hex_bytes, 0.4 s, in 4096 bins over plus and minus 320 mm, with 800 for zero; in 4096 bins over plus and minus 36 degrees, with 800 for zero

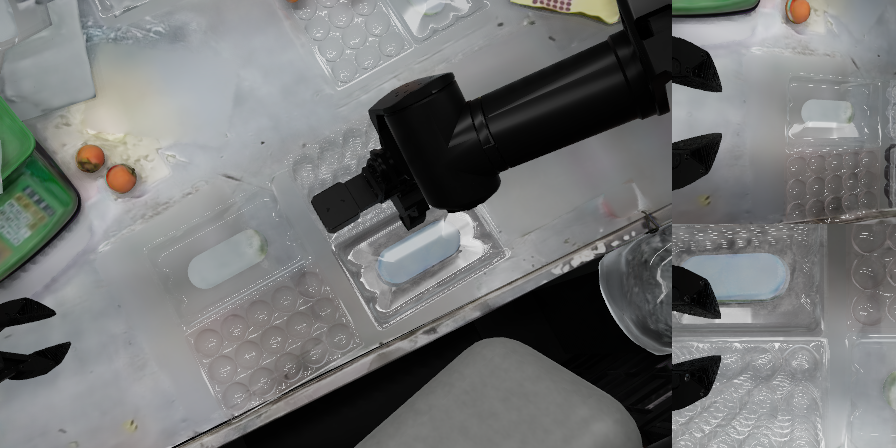R 92 945 225, 1 100 0, -50 1 86, 37. L -378 882 34, 39 89 23, 51 0 -86, 42. Camera 1025, 0 98 20, 100 0 0

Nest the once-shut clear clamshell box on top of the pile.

8007FC7748008008009628008008008008008008AB
